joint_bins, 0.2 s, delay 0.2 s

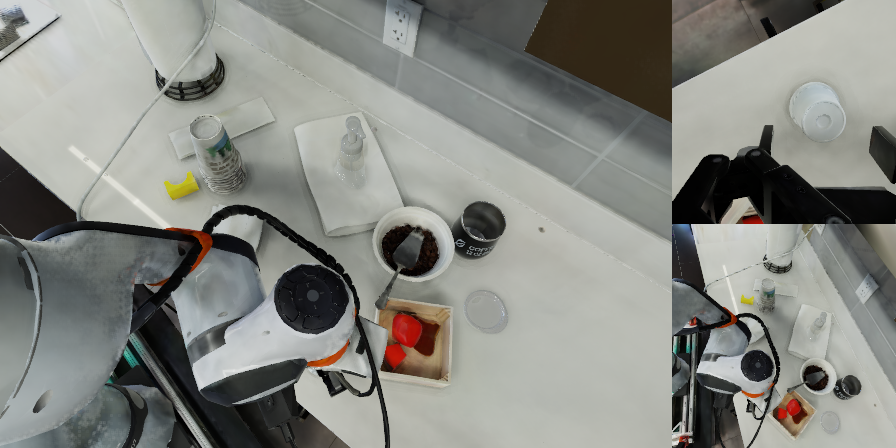R joints -11 -11 -14 -169 -6 158 -4, 304 -127 80, 0 1 -100, 27 96 1, 68. Camera 242 -236 820, 29 33 -90, 75 -66 0

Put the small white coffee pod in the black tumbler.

131 134 128 128 131 135 128 206
